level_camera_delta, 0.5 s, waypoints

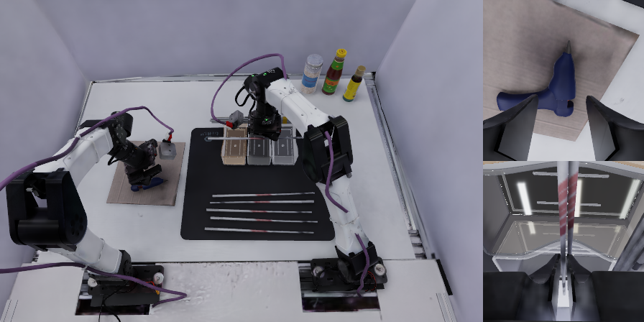R 88 786 517, -3 100 -2, 1 2 100, 6. L -310 787 386, 33 94 8, 29 -2 -96, 53. Camera 857, -2 88 48, 100 2 0

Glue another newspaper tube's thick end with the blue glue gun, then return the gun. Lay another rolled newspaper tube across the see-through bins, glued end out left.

R499484495501500500513 L500500500500500500501
